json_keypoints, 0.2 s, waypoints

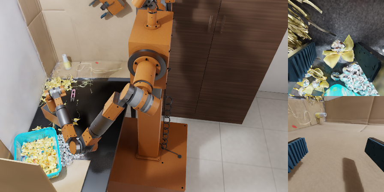R 376 -366 426, 78 -1 -63, 63 2 78, 88. L 483 221 0, 0 0 -100, -91 42 0, 58. Camera -106 989 1196, 10 -67 -74, -99 -14 0
{"right": {"points": [282.1, -364.5, 500.9, 341.7, -367.1, 383.6, 409.4, -365.2, 467.7]}, "left": {"points": [483.0, 221.1, 120.0, 448.2, 237.5, -0.1, 518.6, 204.9, 0.2]}}

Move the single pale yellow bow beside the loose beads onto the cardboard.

{"right": {"points": [282.1, -364.5, 501.0, 341.7, -367.1, 383.7, 409.4, -365.1, 467.8]}, "left": {"points": [483.0, 221.1, 120.0, 448.8, 237.3, -0.1, 518.0, 205.2, 0.2]}}
